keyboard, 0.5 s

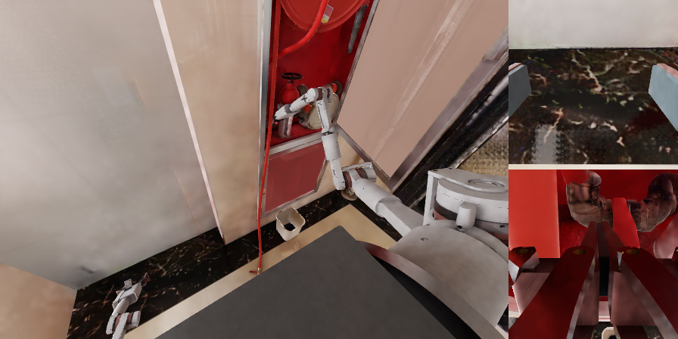R 104 397 859, -37 65 67, 88 0 48, 0. L -634 1037 274, -36 68 64, 88 2 47, 78. Base. Head -29 41. Camera 1452, 0 66 75, 100 0 0

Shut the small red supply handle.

R> d27 r4 w15 i1 e3 B 0 0 0.1
